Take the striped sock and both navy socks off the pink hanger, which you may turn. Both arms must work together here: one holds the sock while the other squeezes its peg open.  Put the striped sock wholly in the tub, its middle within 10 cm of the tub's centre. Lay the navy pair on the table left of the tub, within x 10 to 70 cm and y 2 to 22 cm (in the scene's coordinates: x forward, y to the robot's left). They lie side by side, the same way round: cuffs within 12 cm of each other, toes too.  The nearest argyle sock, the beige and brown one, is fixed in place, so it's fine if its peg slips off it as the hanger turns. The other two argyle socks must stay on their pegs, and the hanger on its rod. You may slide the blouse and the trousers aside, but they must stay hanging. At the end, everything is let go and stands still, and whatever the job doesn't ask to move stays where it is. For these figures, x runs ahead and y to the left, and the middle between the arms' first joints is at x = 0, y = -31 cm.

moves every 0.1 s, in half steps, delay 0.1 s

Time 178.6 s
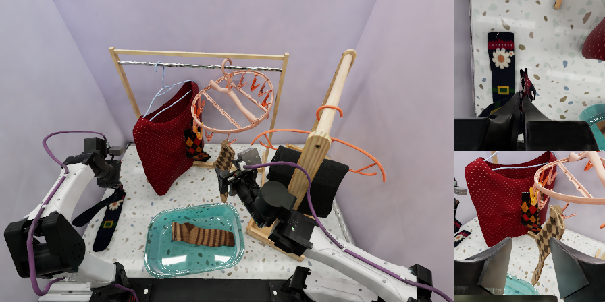C546 R496611345450488586587496549052 L385668366481584551598517510004

L478426505541512536496
L481440511533510530496
L486470517517506517496
L490494519505502509496
L496526524489498496496
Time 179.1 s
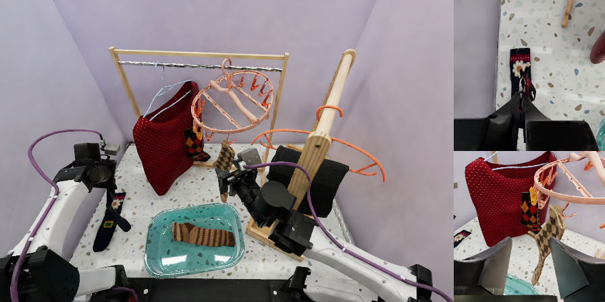C546 R496611345450488586587496549052 L383659365473572564596528508004

L502548527477496491496
L504564530467494483496
L510564528464490478496
L513558525466488479496
L516556523468488477496
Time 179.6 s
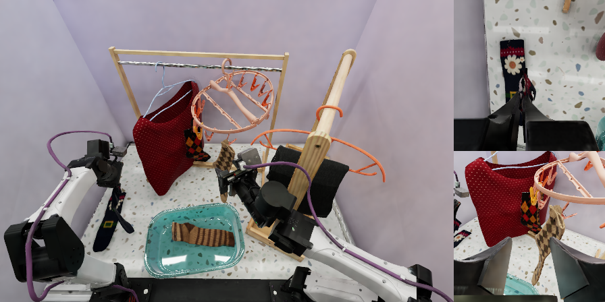C546 R496611345450488586587496549052 L383673370477586546597523504004

L517556520469490479496
L518554519473492481496
L518550519476494484496
L517542517480494485496
L516530516484494487496
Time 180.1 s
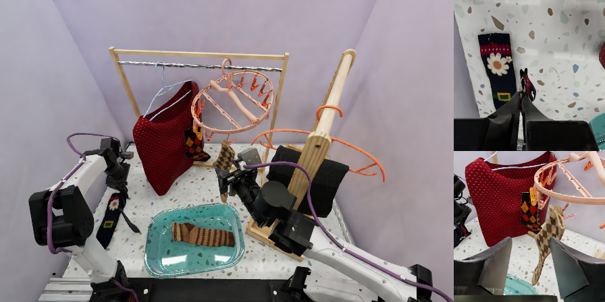C546 R496611345450488586587496549052 L384685372483594528599516504004

L513522515488494489496
L513516513489494491496
L512514511491496492496
L512512511491496492496
L511512509491496492496
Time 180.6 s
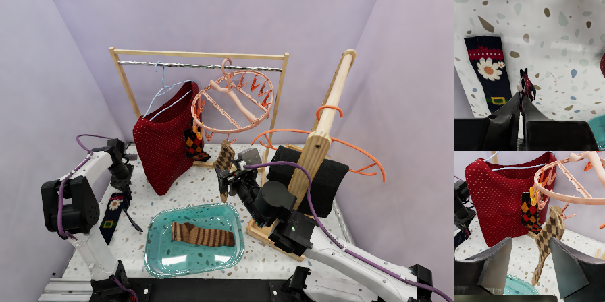C546 R496611345450488586587496549052 L385691374486597520599513504004

L509506508495496494496
L509506508495496494496
L511506507495496494496
L512506508494496492496
L511504507496496493496
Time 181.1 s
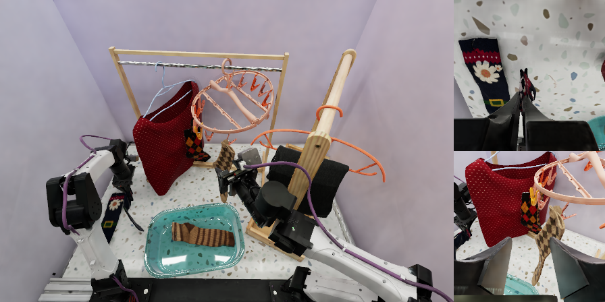C546 R496611345450488586587496549052 L385694375487598516599512505004

L509500505498496494496
L510494502499496496496
L508494504
L508494504
L508494504
L507494502
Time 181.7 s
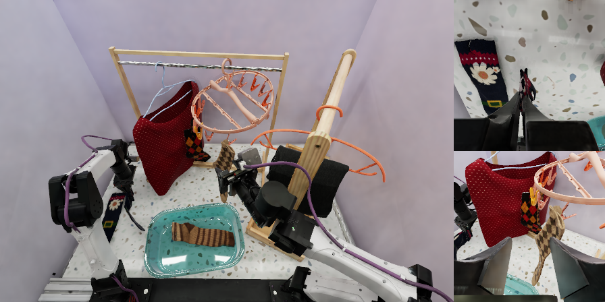C546 R496611345450488586587496549052 L386694376488598515599511505004

L506498500
hold
hold
hold
hold
